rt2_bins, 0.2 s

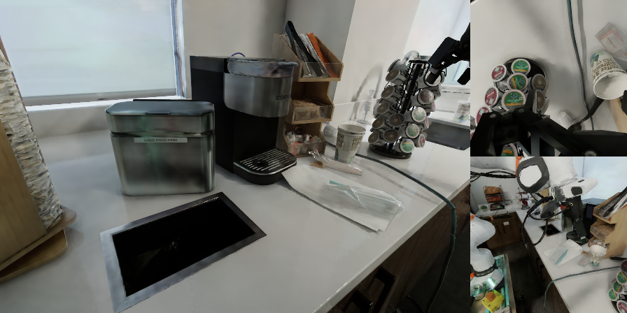R 450 -303 290, 30 -18 -94, 49 87 -1, 88. Camera 267 487 351, 73 -54 -43, -58 -81 4

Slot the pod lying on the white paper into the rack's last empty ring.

0 128 128 128 128 128 128 0
